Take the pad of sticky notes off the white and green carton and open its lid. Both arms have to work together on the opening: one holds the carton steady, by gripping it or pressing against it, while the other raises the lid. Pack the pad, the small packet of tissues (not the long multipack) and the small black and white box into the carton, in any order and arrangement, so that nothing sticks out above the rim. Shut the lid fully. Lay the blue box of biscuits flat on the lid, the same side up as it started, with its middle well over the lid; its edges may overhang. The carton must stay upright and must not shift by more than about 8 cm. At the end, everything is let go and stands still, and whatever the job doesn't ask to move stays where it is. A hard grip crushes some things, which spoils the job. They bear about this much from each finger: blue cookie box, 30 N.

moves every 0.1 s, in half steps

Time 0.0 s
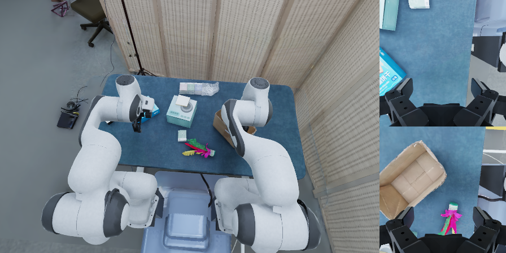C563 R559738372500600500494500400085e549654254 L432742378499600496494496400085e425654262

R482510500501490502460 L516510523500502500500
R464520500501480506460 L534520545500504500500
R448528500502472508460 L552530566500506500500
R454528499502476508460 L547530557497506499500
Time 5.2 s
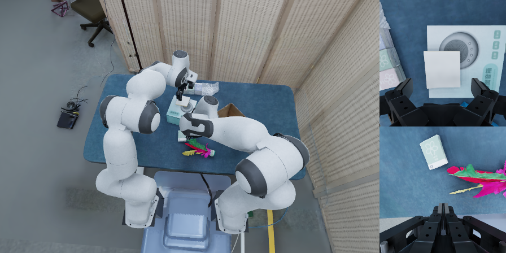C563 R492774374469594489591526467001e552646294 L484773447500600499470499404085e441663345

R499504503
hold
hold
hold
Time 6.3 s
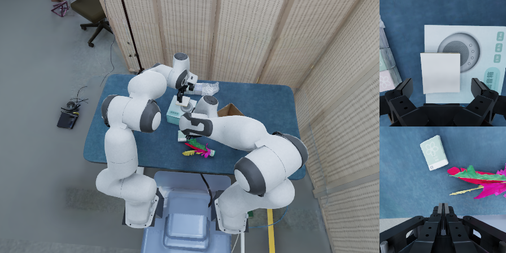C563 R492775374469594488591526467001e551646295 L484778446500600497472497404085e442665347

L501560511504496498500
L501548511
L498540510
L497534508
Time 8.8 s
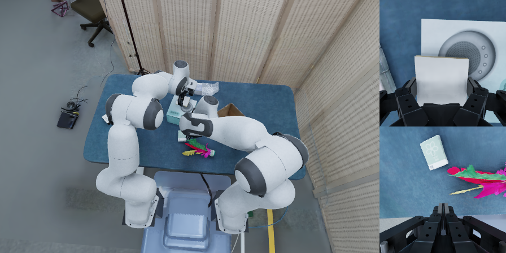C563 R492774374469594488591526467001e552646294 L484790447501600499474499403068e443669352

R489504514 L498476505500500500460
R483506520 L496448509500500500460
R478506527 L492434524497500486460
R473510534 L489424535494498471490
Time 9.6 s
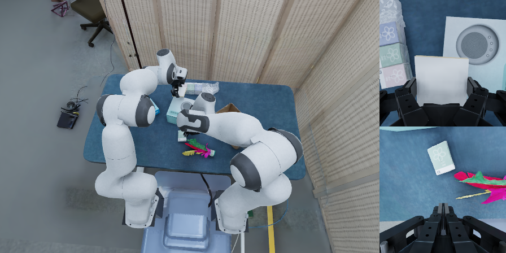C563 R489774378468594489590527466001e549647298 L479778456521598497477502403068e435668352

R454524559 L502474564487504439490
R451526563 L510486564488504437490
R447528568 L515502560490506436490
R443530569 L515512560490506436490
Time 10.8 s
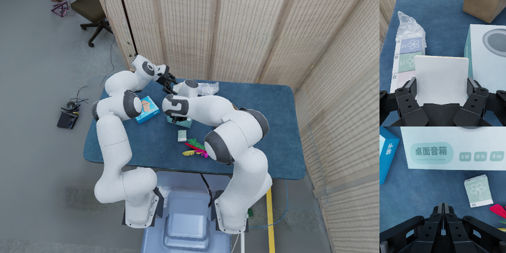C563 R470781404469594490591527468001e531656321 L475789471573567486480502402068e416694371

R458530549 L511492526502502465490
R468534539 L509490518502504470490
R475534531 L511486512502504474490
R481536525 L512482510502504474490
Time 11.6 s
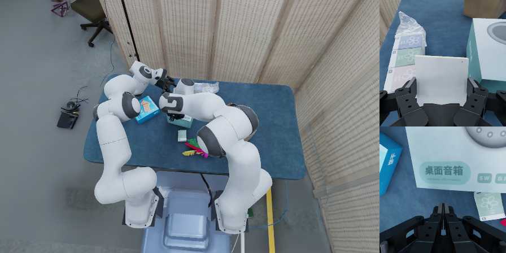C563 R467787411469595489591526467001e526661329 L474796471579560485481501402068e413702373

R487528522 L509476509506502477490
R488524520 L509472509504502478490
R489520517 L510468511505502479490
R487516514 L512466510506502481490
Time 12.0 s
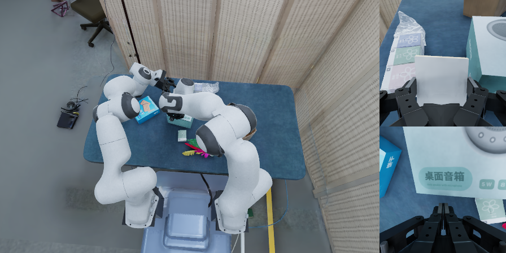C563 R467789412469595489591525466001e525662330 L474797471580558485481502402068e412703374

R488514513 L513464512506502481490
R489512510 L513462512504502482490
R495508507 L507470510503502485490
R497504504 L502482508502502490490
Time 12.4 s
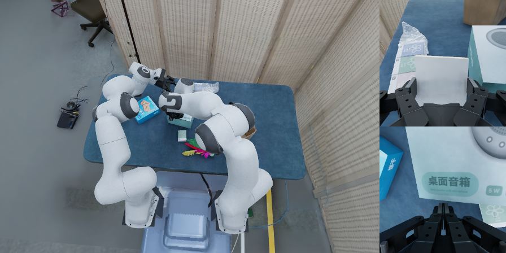C563 R465791413468594488590526466001e524664332 L475793472583553486480505402068e411704374

L500494504
R501496497
R500496496 L504504500
R500496496 L504502498
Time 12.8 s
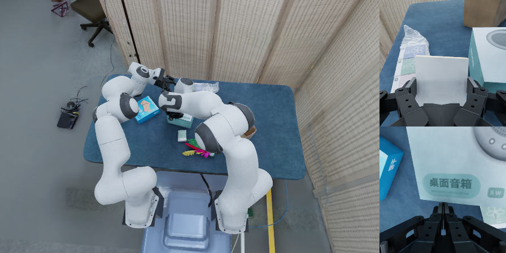C563 R465791414468594488591526467001e524664333 L475793472585551485480505402068e411705374

R502496495
R503496496
R503496496
R503496496
R503496496
R504498500 L501500493
R506498504 L500500487
R506498504 L499500485
R506498508500498500499 L498500479
R507498510 L498500474
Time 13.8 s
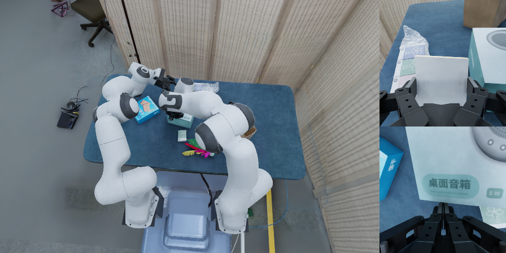C563 R465791414468594488591526467001e524664333 L475793472585551485480505402068e411705374

R505498511 L497500472
R505498509 L496498475
R503500505 L494496480
R502502504 L492496484
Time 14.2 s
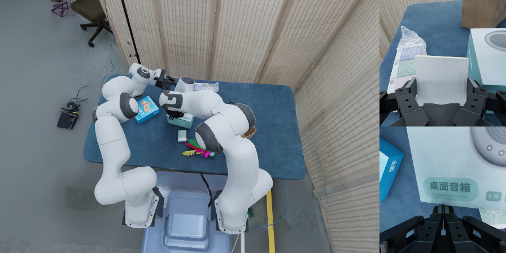C563 R466790415468594487591527467001e525664333 L476793471585551484479505402068e411705374

R502502504 L492498484
R502502504 L492498484
R502502504 L493500486
R502502504 L497502486
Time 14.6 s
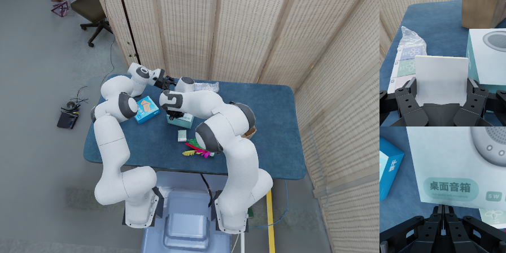C563 R466790414468594487591527467001e525664333 L475792470585551485480506402068e410703373

R502502504 L501506488
R501502506 L503506489
R502502508 L504506491
R502502508 L504506491
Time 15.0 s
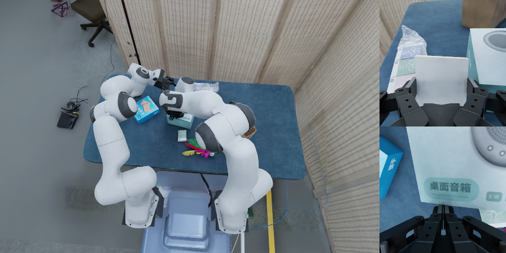C563 R466790414468594486591526467001e525664333 L474792470584552487481506402068e410701372

R502502508 L504506494
R502502508 L504506494
R502502508 L504506494
R502502508 L504506494
R502502508 L504506494
R502502508 L504506494
R502502508 L504506494
R502502508 L504506494
R502502508 L504506494
R503492510 L504506494
R503480510 L504506494
R502466513 L504506494
R502452513 L504506494
R505430518504502498499 L504506494
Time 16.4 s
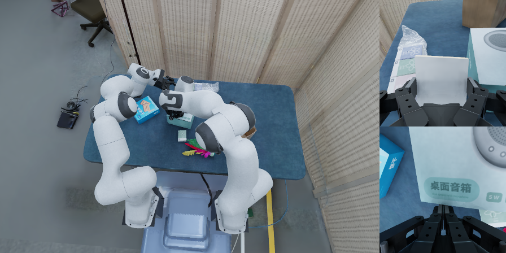C563 R466789414469594486591526469001e525664333 L474792470584552487481506402068e410701372

R506412521505502497499 L503506492
R511398530506504499499 L503506492
R513392538508506498499 L503506489
R518394549508506498499 L503506489
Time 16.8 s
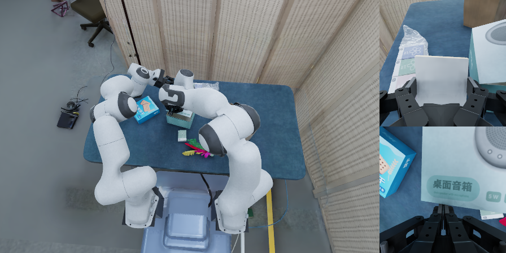C563 R466777417469594488592526470001e528661329 L474792470584552488482506402068e410701372

R522400556505506497499 L503506487
R519430546504506498499 L503506487
R522444552 L503506487
R524454555 L503506487
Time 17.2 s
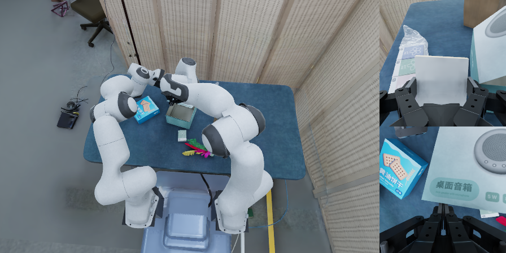C563 R467764424468594492591528470001e530659327 L474792470584552488482506402068e410701372

R519472542 L503506487
R520476548497502495499 L502506486
R520480553499502494499 L503506487
R512488532495500494499 L499504498
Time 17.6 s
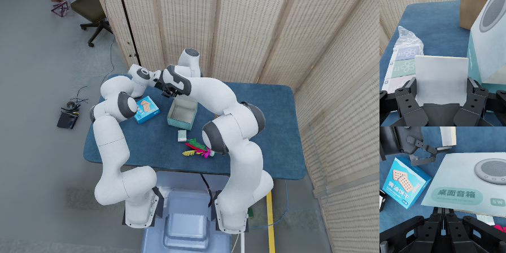C563 R472757436469595497591529470001e531660330 L476793467585551485480505402068e410701372

R509482536497500495499 L494500505
R510482542502500495499 L493498508
R503486528 L492496511
R505488531500500496499 L492496511
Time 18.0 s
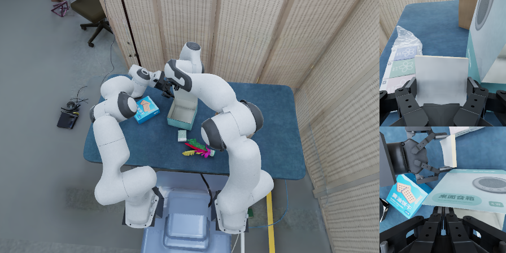C563 R475753445471596502592528471001e530663334 L475793467584551484479505402068e410701372

R504492529500500496499 L494496510
R504494529500498496499 L496496509
R500496518 L498496510
R497500513496498497499 L499496507
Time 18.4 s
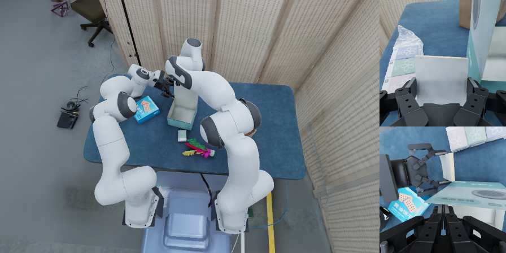C563 R477752452473596506592528472001e530665337 L475793468584552485479505402068e410701372

R496502506496498497499 L500498504
R497502504
R496502500496498497499
R495500498
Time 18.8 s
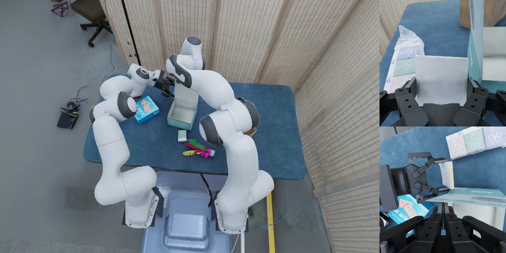C563 R478752457474596508592527472001e529667339 L474793468584552485480506402068e410701372

R495500496
R495500494496496500499
R495502494496496500499
R495502489
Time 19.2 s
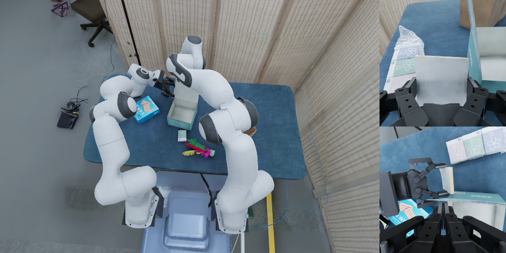C563 R479752460474596509592527473001e529668341 L474793468584552485480506402068e410701372

R492502484495498498499
R490502480493498499499
R488502477493498499499
R487500475494498501499
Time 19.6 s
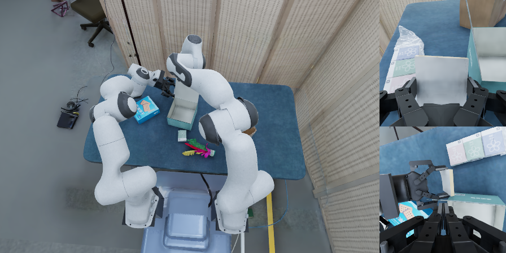C563 R479752461475596510592527473001e529669341 L475793468584552485479505402068e410701372

R487500475494498501499
R487500475494498501499
R488500477
R491498482
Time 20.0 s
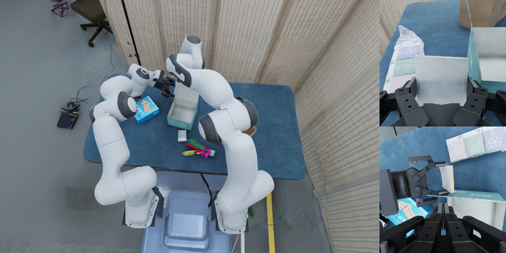C563 R479753459475596508593526473001e529669341 L475793468584552485480505402068e410701372

R496496488
R500496491
R502496495
R502496495
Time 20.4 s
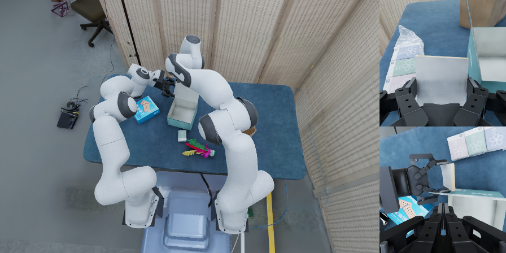C563 R478753459474596507593526474001e529669341 L475793468584552485480505402068e410701372

R502498495
R502500495
R503502496
hold
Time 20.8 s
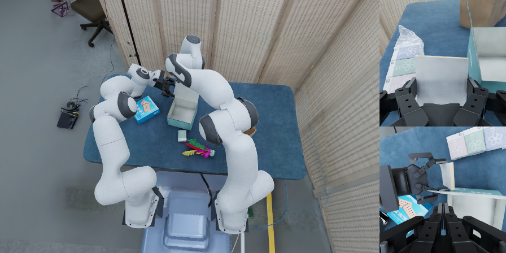C563 R478752458474596507593526473001e529668341 L475793468584552485480505402068e410701372

hold
hold
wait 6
R503480492502494499499 L480488517
R506462481501490497499 L459476534
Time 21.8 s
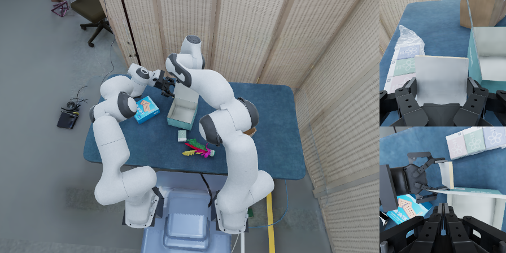C563 R478752457474596507593526473001e529668340 L474793468584552485480505402068e410701372

R510446470501486497499 L441464548
R529446478501472493499 L426458531504502512490
R551452490502458490499 L418460511506506521490
R556468500503460487499 L433466492506506521490
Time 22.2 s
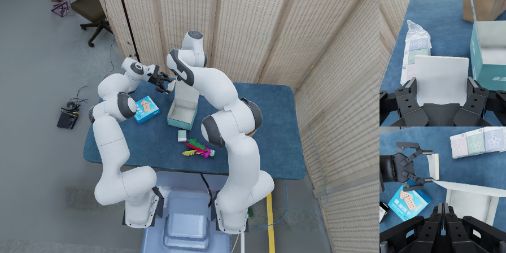C563 R479744455474596506595527481001e531665337 L464788474581557487480507402068e409702372

R566472515502456486499 L437458465506510529490
R571474524502452486499 L438452444507510535490
R555478524503458487499 L451458440505510531490
R557482532503454487499 L461454423509516531490
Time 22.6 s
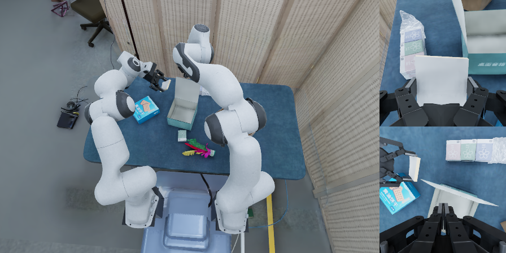C563 R490739457477597503597523502001e534665338 L455782472571569486474507404068e410692368

R558486535503448485499 L467454414514524531490
R568492541503442483499 L477456402519530533490
R576496547503440483499 L485454395522534534490
R582504550503438483499 L498462395523536536490
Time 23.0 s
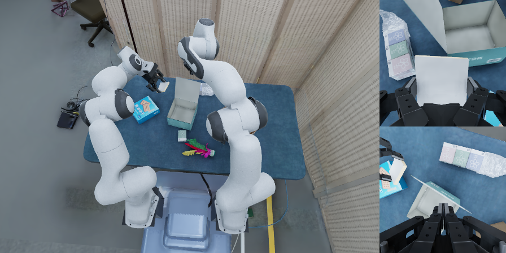C563 R499736460483598500595517527001e536667341 L453775462558580483460510409068e413679361

R585510551503438483499 L506470398524538537490
R589520551502438481499 L521484400524538537490
R590524553502438481499 L529494402524538535490
R590532553503438483499 L541506405524538533490
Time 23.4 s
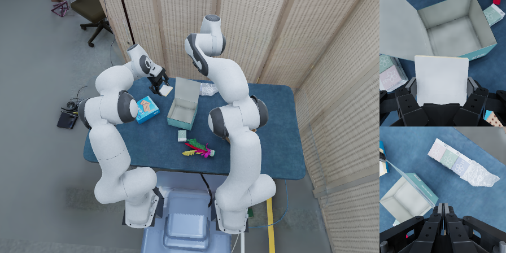C563 R510737465489599499586510550001e538670346 L457772454542589483445511417068e419669353

R590536553503440483499 L547514407524538533490
R568530541500454487499 L533514425517530525490
R564530537500456487499 L538518429516528523490
R561528536500454487499 L541520432516526523490
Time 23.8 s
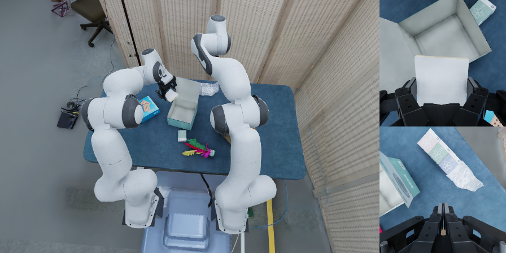C563 R521741470494600499572505569001e541674350 L466773445527595486431509428068e426663347

R555524533501458488499 L538522438515524521490
R538518526500470491499 L545522439516524523490
R523512519499482494499 L544522441516524523490
R513508516499488494499 L538520447515522521490
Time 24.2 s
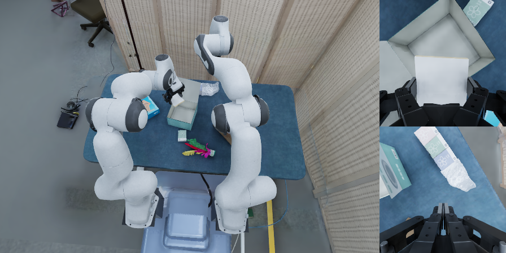C563 R527744472497600499562503578001e542676352 L475777438514599491420506440068e431660343

R506506512499490494499 L523512457510514515490
R506506512499492494499 L514510461509512513490
R508506512499492494499 L508508467508510512490
R507504510500494496499 L507510470508510512490
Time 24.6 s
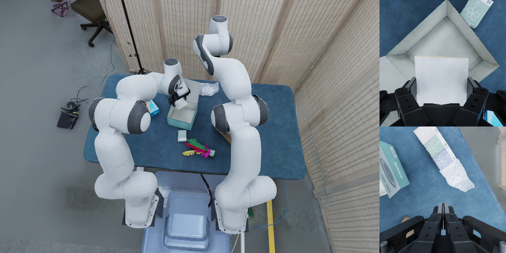C563 R527744473499600499560501580001e542677353 L480778435507600494416503446068e434659342

R506502508 L507510470507508510490
R505498504 L507510470507508510490
R503496501 L505508470506508508490
R500496500 L503506471506506508490
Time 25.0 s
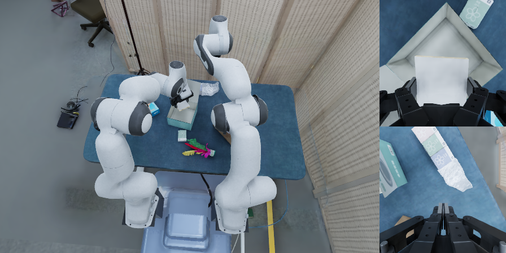C563 R528745474500600499559501581001e542679354 L483780433503600496413501450068e435659341

L504506473506506508490
L499506476506504508490
L495504478505504504490
L490502480
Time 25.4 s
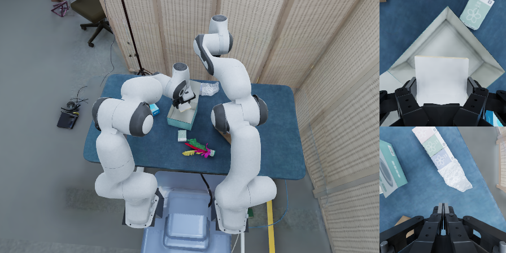C563 R528744474500600499559501581001e542679354 L485780431501600498412499452068e436659341

L486502482
L485502483
L485502483
L486502485
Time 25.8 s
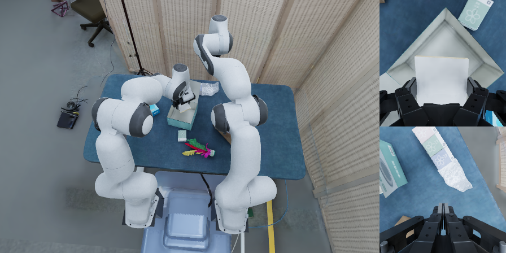C563 R528744474500600499559501581001e542679354 L485781430500600498412499452068e436659340

L488500490
L491498496
L496498500
hold
